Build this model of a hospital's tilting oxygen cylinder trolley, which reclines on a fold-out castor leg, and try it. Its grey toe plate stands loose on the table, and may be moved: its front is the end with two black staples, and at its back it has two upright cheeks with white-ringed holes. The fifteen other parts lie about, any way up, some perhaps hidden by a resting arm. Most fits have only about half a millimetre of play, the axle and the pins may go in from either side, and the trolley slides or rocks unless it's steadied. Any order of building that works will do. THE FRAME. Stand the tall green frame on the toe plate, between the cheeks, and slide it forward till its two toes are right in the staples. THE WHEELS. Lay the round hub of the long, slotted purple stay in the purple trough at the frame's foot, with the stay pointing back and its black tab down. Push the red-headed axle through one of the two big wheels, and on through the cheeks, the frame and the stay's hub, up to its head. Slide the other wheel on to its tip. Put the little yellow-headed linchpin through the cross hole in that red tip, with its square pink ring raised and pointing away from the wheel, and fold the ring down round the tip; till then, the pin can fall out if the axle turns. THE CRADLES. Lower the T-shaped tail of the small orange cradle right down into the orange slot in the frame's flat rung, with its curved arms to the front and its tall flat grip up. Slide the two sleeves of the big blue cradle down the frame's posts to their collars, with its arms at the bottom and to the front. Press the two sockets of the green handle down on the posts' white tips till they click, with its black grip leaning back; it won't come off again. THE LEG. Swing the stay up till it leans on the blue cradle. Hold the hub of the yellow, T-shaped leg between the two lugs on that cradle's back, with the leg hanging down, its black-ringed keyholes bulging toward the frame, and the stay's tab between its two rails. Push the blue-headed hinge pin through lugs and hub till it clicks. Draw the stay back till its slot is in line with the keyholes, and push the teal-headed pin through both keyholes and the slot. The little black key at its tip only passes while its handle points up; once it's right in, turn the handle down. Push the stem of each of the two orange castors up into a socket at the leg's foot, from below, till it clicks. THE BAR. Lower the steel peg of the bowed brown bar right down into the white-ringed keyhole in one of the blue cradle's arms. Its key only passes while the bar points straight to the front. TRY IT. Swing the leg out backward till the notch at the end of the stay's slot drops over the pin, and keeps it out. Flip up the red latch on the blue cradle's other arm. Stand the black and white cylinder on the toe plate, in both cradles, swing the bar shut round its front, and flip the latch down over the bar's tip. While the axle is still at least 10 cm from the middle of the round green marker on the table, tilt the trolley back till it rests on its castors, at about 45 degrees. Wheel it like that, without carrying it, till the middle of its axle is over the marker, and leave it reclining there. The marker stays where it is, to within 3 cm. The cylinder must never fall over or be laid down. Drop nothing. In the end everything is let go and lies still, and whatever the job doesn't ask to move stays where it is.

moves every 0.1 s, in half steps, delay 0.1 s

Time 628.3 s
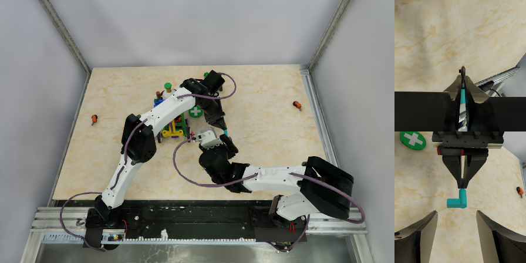C561 R513704359500526597586451513054 L518712376548587504587452513005

hold
hold
L500496498
L500496498
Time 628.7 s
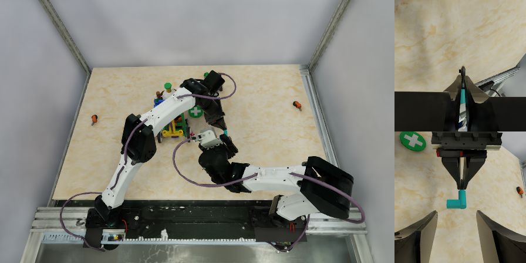C561 R513704359500526597587452513054 L518712376548587504587452513005

R502512512
R506520523
R507524530 L498496500
R509526530 L498496500
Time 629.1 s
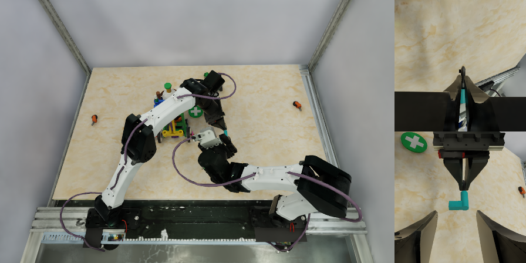C561 R513705360500525597587453512054 L518712376548587504587452513005

R508526524
R507526519496494497500 L498496500
R508526515497494495500 L498496500
R508526513497494495500 L498496500
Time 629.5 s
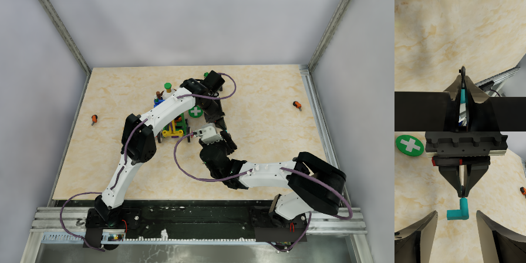C561 R513706365502525597588455510054 L518712375548588504587452513005

R510526514497492493500 L500494502
R510528514497492493500 L500494502
R511524510497494493500 L500492500
R508520503497494493500 L500494500
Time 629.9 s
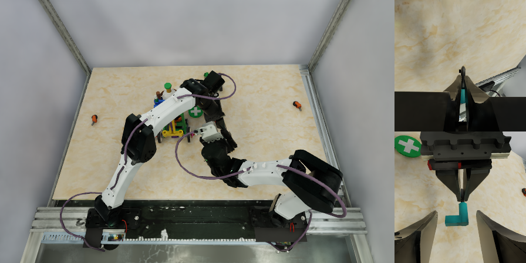C561 R514708367501524597588454510054 L518712375548588504587452513005

R506516499495494495500 L500494500
R509516497495494495500 L500494500
R509516497495494493500 L500494500
R509516497495494493500 L502494500
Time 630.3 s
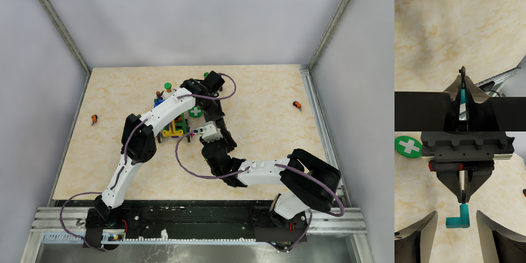C561 R513708367501524597588455511054 L518712375548588504587452513005

R509514497497496493500 L500494500
R506508499 L500494500
L500494502
L500496500
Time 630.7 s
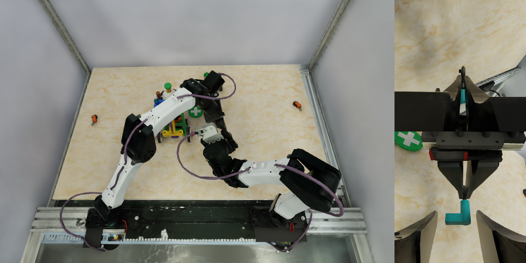C561 R515711367500526596586452514054 L518712375548588504587452513005

R498496502
R500496500
hold
hold
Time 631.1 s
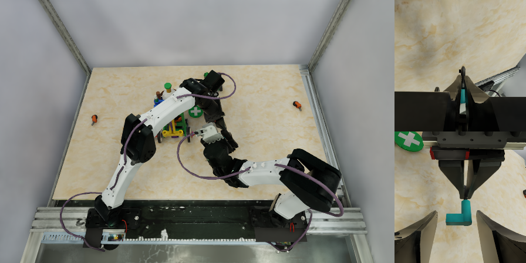C561 R514710367499526597587452514054 L518712375548588504587452513005

hold
R500496498500500502496
R500494498
R500492498500500500492
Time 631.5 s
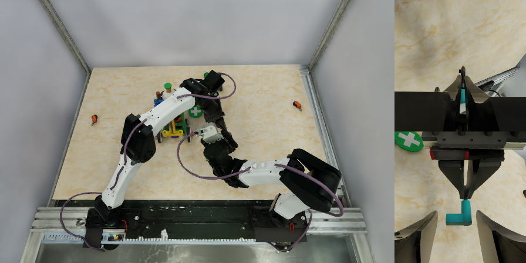C561 R514710367499526597587452514051 L518712375548588504587452513005

R502492498500500500494
R502496498498500500470
R502498498498500498473
R502500498498500498481
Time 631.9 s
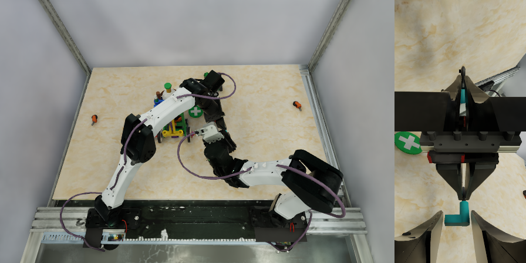C561 R514709367499525597587453513032 L518711375548587504587452513005

R502500498498500498488
R502500498498500498488
R502502498498500498488
hold
hold
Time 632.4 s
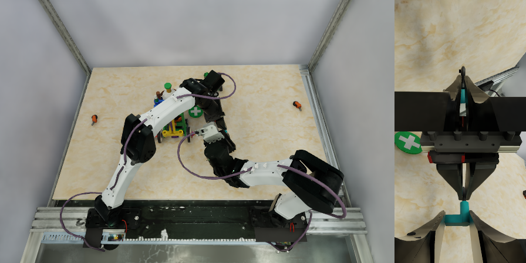C561 R514709367499525597587453514032 L518711375548587504586452513005

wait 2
L500502502500502502515
L500502502500502502515
L500502502500502502514
R498496502
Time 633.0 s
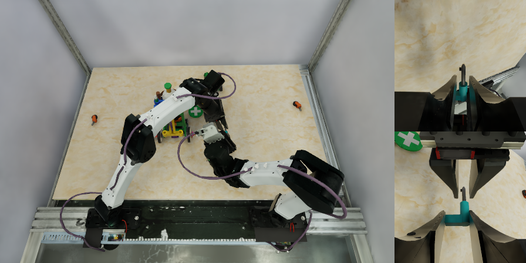C561 R515710366499527596586451514032 L518711375548588504587452513019

R497494504 L502508500
R495494503 L502510500
R495494503 L500514500
R495494503 L491500505
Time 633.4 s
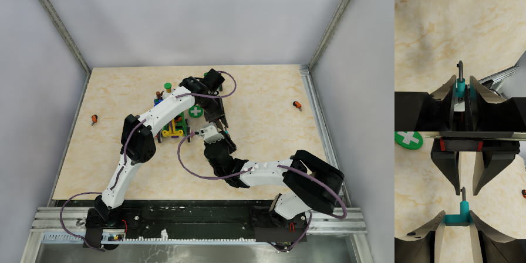C561 R515710366499527596586451514032 L518709376549587505586451512020

R497494504 L482490509
R497494504 L475474514
R496494501 L468464519
R498496502 L469460515503502494500
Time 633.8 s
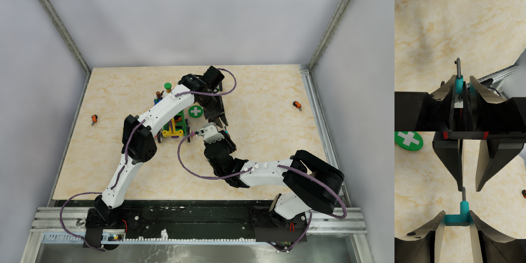C561 R515710367499526596586452514032 L517705378549587506586451511020

L474460508506508491500
L482446497513516484500
L492404497525522472500
L497368495535524463500
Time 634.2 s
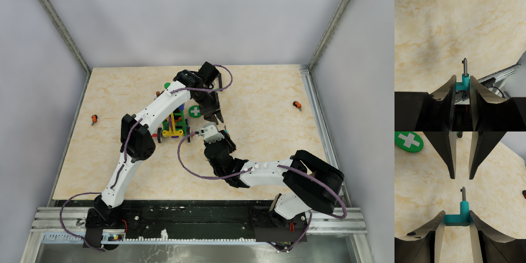C561 R515709367499526597587452514032 L513704378549587505587451506020

L498350498541526458500
L502378502534520465500
L496392501534520467500
L490406498531520471500
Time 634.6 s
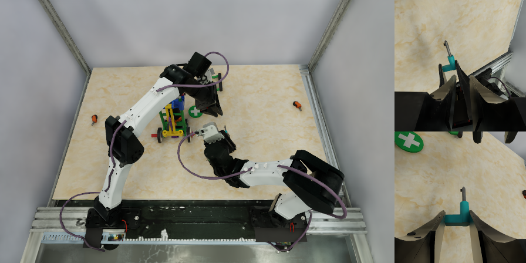C561 R515709367499526597587452514032 L512686378562577514578439489020

L487422496526518476500
R491496503496498510490 L472406497531514475500
R485494506495494519490 L462396498533512475500
R479494507491492527490 L450396496530510477500
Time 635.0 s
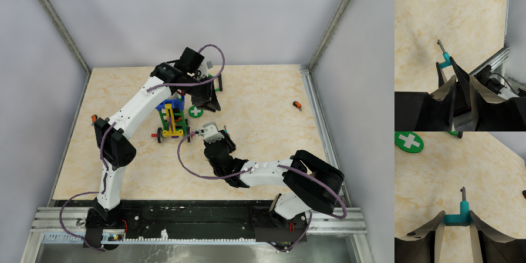C561 R514709367498526597587453514032 L509680377567572516574436479020

R475494504487488532490 L439398500530506479500
R472496499484486536490 L431412501527502482500
R468498497482484536490 L430428496523500486500
R464500494479482539490 L425440500522496489500
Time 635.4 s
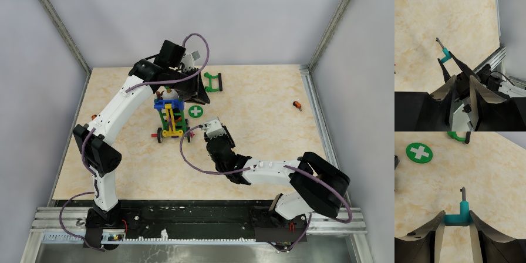C561 R511706369490528595593470518031 L497667378571566525570435471020

R461502493477480541490 L421446501522494491500
R467504492480484535490 L437458500519494493500
R463500490479482539490 L443464503519494493500
R459498489479480543490 L449470504519494495500
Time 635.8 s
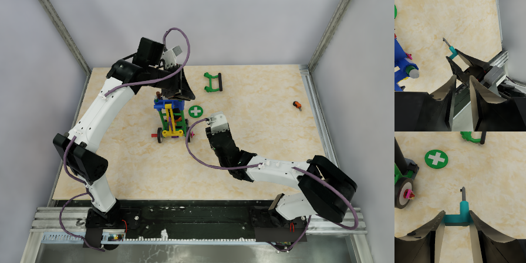C561 R508705369480533592596487525031 L486661378570563533571436470020

R455492490475478551490 L461486493517490505500
R451486492475478555490 L468494483518486515500
R445482491474476557490 L475502467518480525500
R443482488474476557490 L474510459517476531500
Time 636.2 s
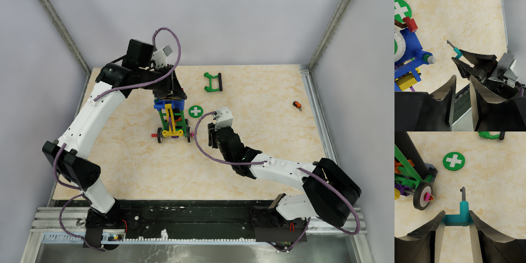C561 R503703370466535587594512532031 L481661377564565541577443471020

R443482486474474557490 L467520452514470537500
R441478486476474559490 L457524456514464539500
R441472488476474561490 L450528459511460540500
R439470490478474561490 L446530461511458540500
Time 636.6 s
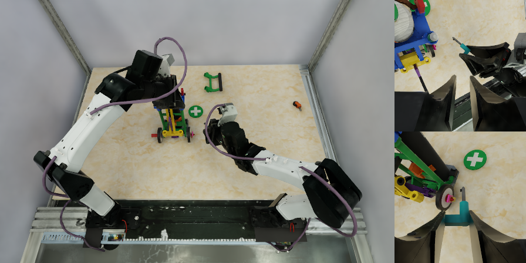C561 R499702370454535581587534535031 L479663369550571550587458473020

R441474490476472559490 L443530462511458540500
R440478492474472559490 L441532464513456541500
R444480493470468556490 L439536467515456541500
R448478493471468554490 L436540471517456541500
